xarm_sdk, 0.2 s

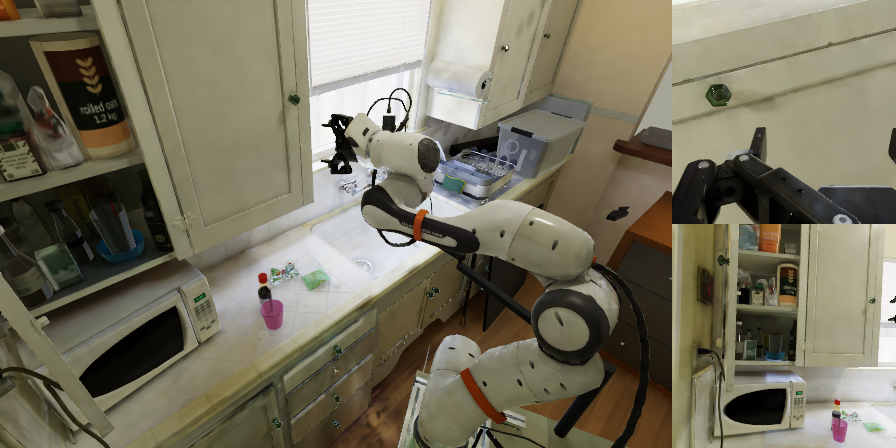R 460 -306 645, 89 -41 -22, -10 29 -95, 89. Camera 57 515 1028, 33 -74 -58, -91 -41 0
arm.set_servo_cartesian([459.8, -306.0, 645.4, -103.0, 12.3, -117.5])
arm.set_gripper_position(846)

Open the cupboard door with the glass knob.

arm.set_servo_cartesian([472.0, -331.0, 708.0, -92.2, 1.9, -115.1])
